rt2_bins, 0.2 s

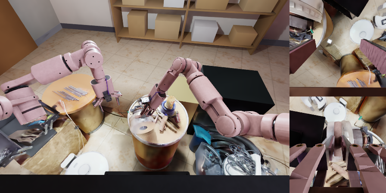R 460 19 169, -7 42 -90, 98 18 0, 14. L 490 190 190, -6 -4 -100, -50 87 0, 81. Base. Camera 62 1 778, 65 1 -76, 0 -100 -1

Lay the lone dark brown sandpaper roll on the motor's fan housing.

0 128 128 128 128 128 128 225 128 128 128 128 128 128 1 128 128 128
